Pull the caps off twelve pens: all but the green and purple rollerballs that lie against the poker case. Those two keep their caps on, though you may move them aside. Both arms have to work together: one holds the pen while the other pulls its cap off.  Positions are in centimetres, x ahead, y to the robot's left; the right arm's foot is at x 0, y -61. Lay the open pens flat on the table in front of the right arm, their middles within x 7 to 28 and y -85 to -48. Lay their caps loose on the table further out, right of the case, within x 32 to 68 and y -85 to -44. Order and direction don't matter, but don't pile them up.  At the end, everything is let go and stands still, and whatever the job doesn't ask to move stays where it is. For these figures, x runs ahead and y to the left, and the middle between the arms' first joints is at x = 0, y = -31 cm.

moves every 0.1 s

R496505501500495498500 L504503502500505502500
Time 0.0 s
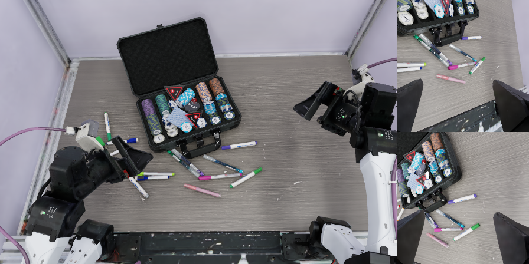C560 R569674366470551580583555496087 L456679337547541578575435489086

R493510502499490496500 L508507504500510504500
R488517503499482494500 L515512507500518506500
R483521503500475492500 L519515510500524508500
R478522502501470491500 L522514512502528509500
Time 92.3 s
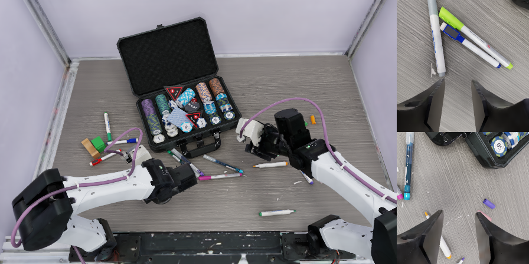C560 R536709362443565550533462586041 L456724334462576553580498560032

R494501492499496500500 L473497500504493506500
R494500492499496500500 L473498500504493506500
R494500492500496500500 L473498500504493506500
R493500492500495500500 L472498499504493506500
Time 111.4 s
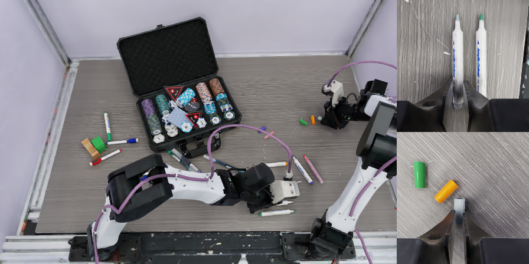C560 R602735397450571549570500572011 L548735322571570505507500400012

R500499500500500500510 L499501500500500501510
R500499500500500500509 L499501500500500501509
hold
hold
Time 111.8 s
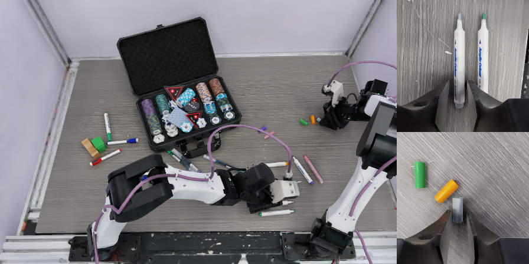C560 R602735397450571549570500572021 L548735323570571506508501400022

hold
R500483501 L499484499
R500467501 L499468499
R494445497499502501500 L496445502500499499500
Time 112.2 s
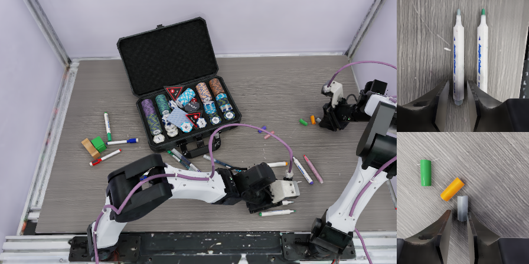C560 R601734395448572547570504572021 L546735322567574505508499400022

R489424496500505502500 L494422505501497497500
R490433498502505501500 L498426506502497494500
R483449492499508503500 L491433511502494493500
R473472487495510506500 L479453516501491496500
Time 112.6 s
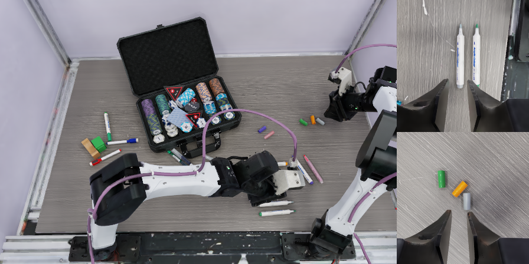C560 R599717394450570551574504567021 L546717323569572507510500400022

R465484481492512509500 L467464521500487499500
R472488484493510507500 L472471519500489499500
R476487488496511506500 L468478520501488498500
R478489491497513506500 L465486520501487497500
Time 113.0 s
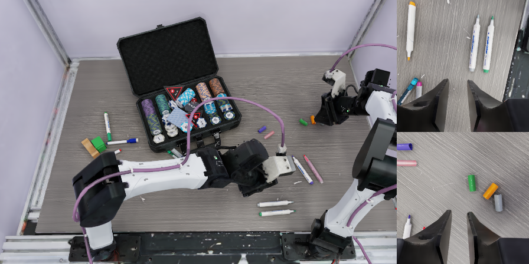C560 R590715388448570548578516561021 L539710328568572513519500402022

R473494485496514507500 L457493524500484498500
R478492492498511505500 L466490522501486497500
R484490498500510503500 L470486524502486495500
R488491501501510502500 L469487523502485495500
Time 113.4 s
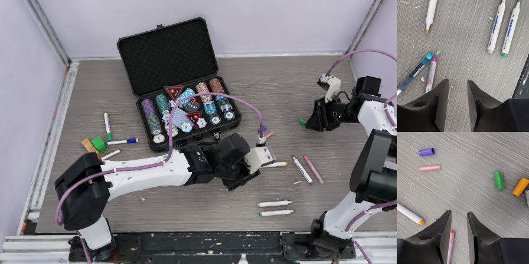C560 R581715381446569549582528551021 L526711334563574521532500405022

R487494498500510502500 L462491525502484495500
R489494499501508501500 L470489523503486495500
R491493501502508500500 L471488524503486494500
R491493501502508501500 L471488525504486494500
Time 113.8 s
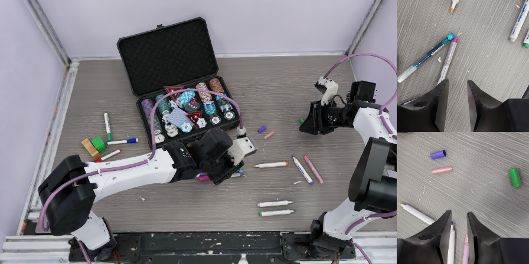C560 R577715378446568550583533545021 L516711339560575529543500410022

R488495498501509501500 L464491527503484495500
R491494501502508500500 L471490524504486494500
R491494501502508500505 L472488524504486494506
R491494502502508501505 L470490524504486495506
